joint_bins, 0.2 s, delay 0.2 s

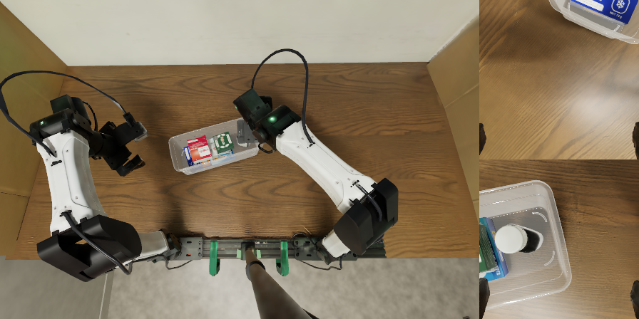R joints 38 102 90 -57 15 30, 355 -38 181, 41 0 -91, 5 -100 2, 93. L joints 26 89 84 -78 14 77, 278 349 202, 21 -16 -96, -76 -65 -5, 94. Camera 42 19 838, 32 1 -95, 0 -100 -1

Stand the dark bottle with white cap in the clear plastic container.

128 128 128 128 128 128 255 128 128 128 128 128 128 255
